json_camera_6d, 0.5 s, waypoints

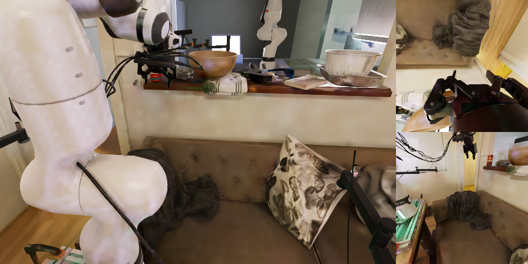R -165 -191 934, -12 68 72, -99 -11 -5, 88. Camera 1072, 0 -90 -44
{"arm": {"position": [-0.165, -0.191, 0.934], "rotation": [-0.045, 0.721, -0.691, -0.992, -0.113, -0.053], "gripper": 0.088}}

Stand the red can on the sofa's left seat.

{"arm": {"position": [-0.230, -0.341, 1.096], "rotation": [0.011, 0.960, -0.279, -0.997, -0.011, -0.076], "gripper": 0.088}}
